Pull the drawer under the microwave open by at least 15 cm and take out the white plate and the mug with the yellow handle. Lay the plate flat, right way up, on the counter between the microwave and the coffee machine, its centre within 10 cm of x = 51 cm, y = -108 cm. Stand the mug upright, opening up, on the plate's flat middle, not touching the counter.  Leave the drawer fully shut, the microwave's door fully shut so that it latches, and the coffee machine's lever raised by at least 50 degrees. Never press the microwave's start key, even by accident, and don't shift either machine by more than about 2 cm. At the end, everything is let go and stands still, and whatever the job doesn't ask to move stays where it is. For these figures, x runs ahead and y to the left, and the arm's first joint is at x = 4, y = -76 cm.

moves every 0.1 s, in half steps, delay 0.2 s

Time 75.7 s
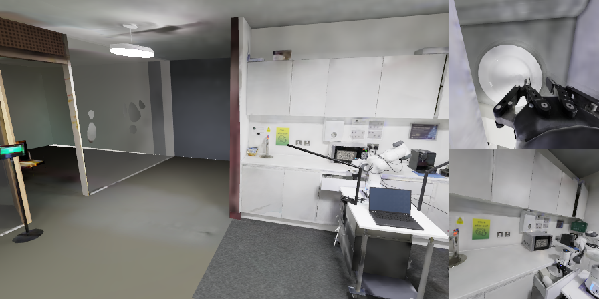C513 R897765913508599506469508405044e978640856

R500500500500500500504
R500494489497500497506
R501494490
R503494491
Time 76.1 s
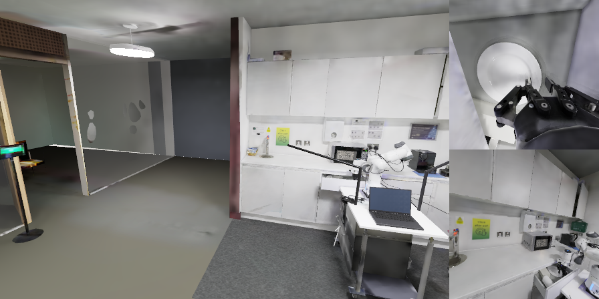C513 R896765912506599508468510406046e979641853

R504494496
R506494497
R507494498
R511498505499498499500
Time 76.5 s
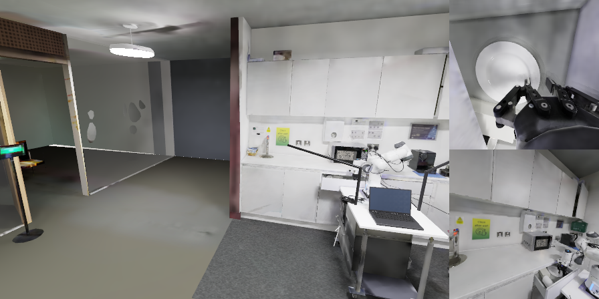C513 R895765912506600508469509406043e979641853

R516502509500496500500
R519508512
R519516515501494501500
R517518519507494501500
R515518522510494501500e496494507
R512516525514494500491e495490509
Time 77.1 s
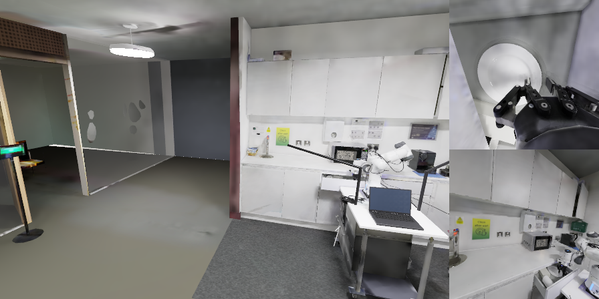C513 R897765913506599509469510406043e979641852

R515514528514496500491
R516514529515496495493
R519512529517498494500
R519512529521498492500
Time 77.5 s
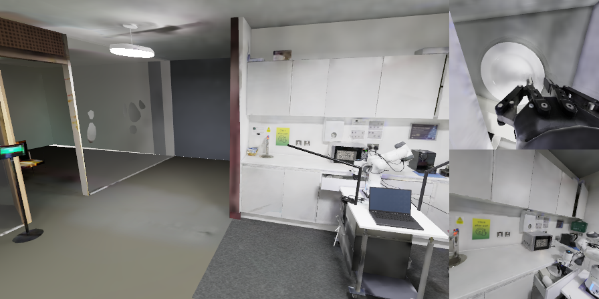C513 R897766915506599516470517406034e979641852

R519512526521498492500e488478524
R518512525521498492488e487478529
R519512524520498491488
R519514526521498490491
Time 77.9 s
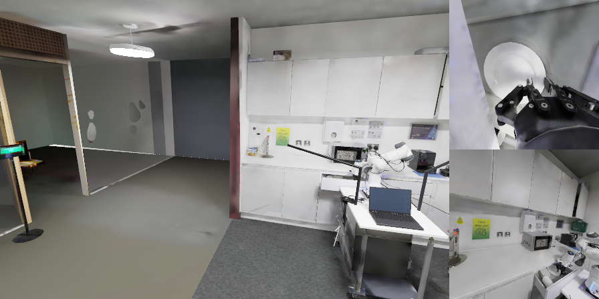C513 R898766919508596526470527409032e979641852

R519514529521498490500
R521516528519498488500
R521516528519498488500e484482546
R521516528519498488500e481480549
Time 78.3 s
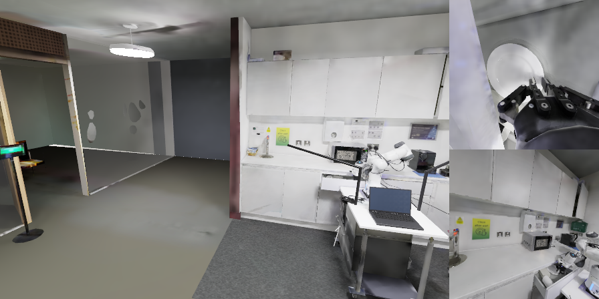C513 R899766923510593536471538412022e979641853

R522516529519500488500
R523516531518500487500
R523514531518500487500
R522514529517500488500e477480553
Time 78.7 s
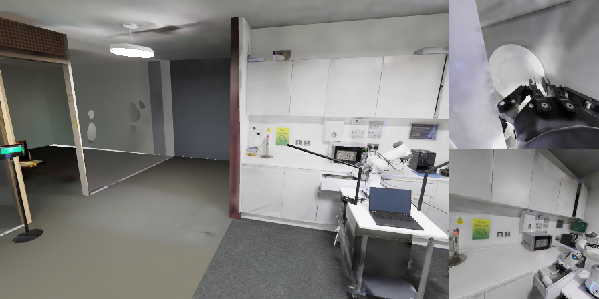C513 R900766926513588545473547416022e978640856

R522514529517500488500e475476556
R522514526517500488500
R523512528517498488500
R523512528515498490500e468468557
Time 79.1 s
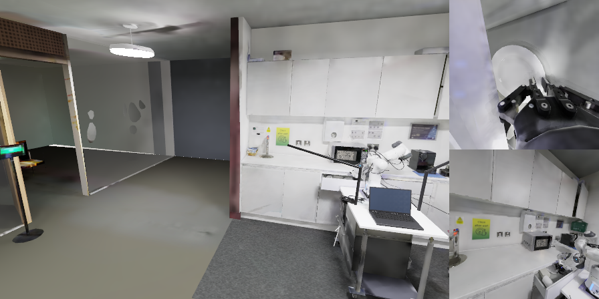C513 R901766929516584552474554420022e977639859

R522512526515500490500e465466560
R522514523514500491493
R520514522512500490493
R520514519511500491495e458464562
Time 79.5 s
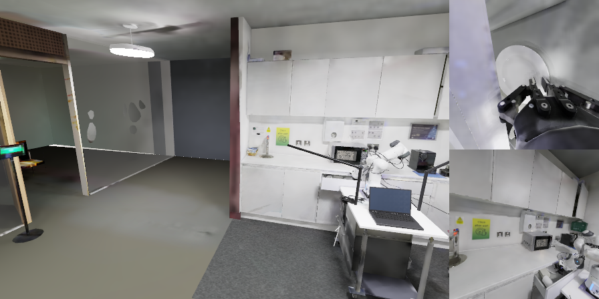C513 R902766932518579558475561425021e975637864

R519518515508500491500e455464562
R517520511507500493500
R517518508507498493500
R517518508506498494500e451464558
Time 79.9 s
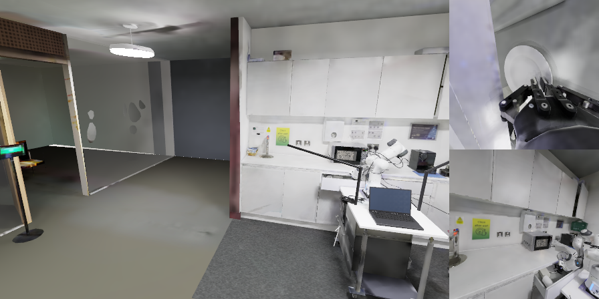C513 R902766935519576562477565428015e971634869

R517520505506500494500e449464557
R517520505506500494500
R516518507506500494500
R516520504e456474546
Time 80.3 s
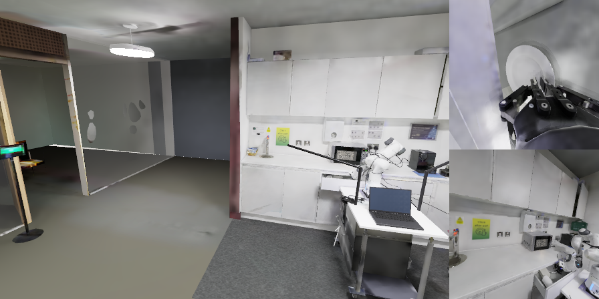C513 R903766936520573565478568430015e967631874

R516520501e466482536
R516518498
R516518498
R515518495
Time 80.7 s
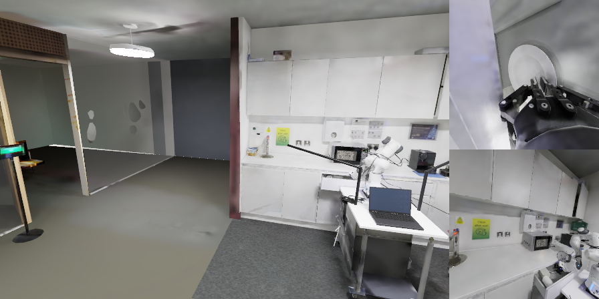C513 R903766937521571567479570432015e964629877

R515518495
R515518495
R515518495
R513508495
R510496496498500496500
R507486496e447446516
R503476494e433432516
R500472492497500497500
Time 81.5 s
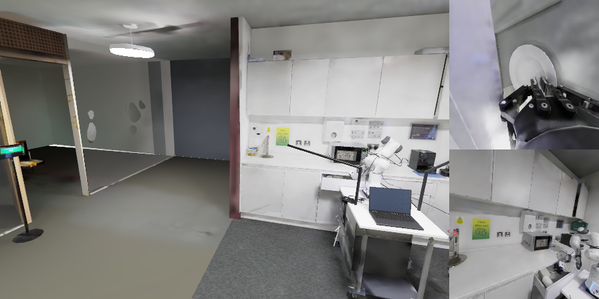C513 R903766937521571567479570432015e962627878

R497468489493498499500
R498474484489498500500e425418495
R499478480486500500500e426422491
R504484476483500500500
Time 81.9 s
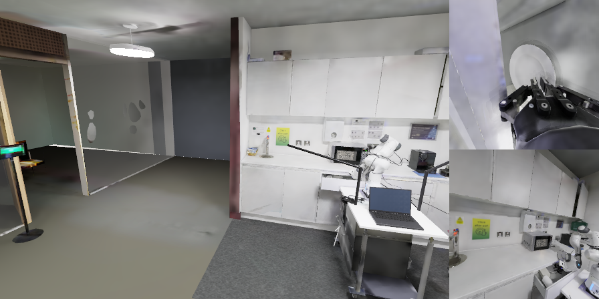C513 R901764935520574565478567430015e957621878

R502486472483500500500
R501490470480500503507
R501494467479500502507
R502496466476500502505e453456486
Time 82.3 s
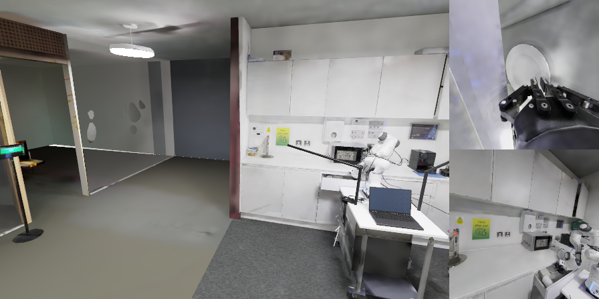C513 R900763931518580558476560424017e951614877

R500498465476500502500e453458488
R501506473476498502500
R504514484477498501500
R504524496479496502500
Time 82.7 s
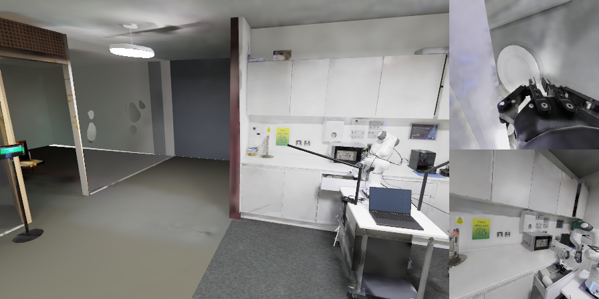C513 R899764925515587548473550418023e948611875

R504534501482496502500
R503528506486496500500
R497522509490496502500e498514526
R495514509493496502500
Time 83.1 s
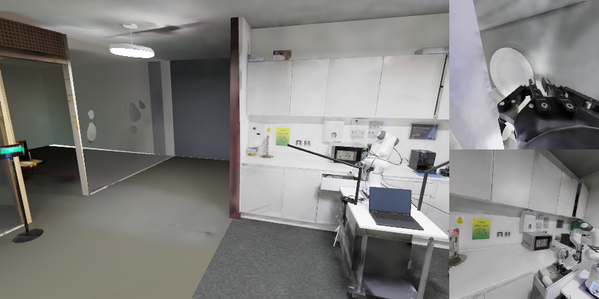C513 R900766923514590541472543414023e947610876

R495510509494498500500
R496508510
R497508509
R497506509
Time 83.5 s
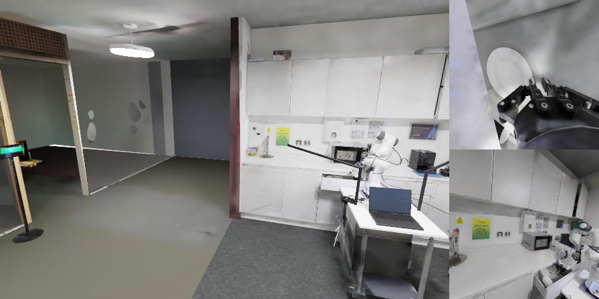C513 R899767923514591539472541413023e947611878

R499504507
R502504504
R503502503
R503502500
